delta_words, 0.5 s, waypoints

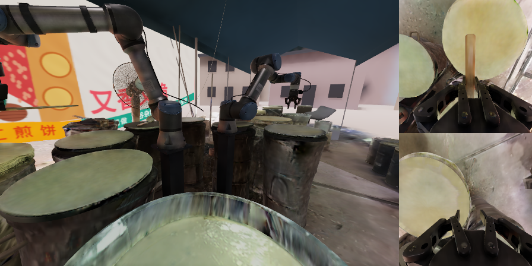R 887 102 1479, 0 100 0, 56 0 -83, 55. L -771 44 590, -1 100 0, -95 0 30, 25. Camera 288, 0 23 97, 100 0 0

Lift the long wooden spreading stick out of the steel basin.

R right 0 tipaway 0 open 1 L left 53 down 9 away 286 cw 21 close 24
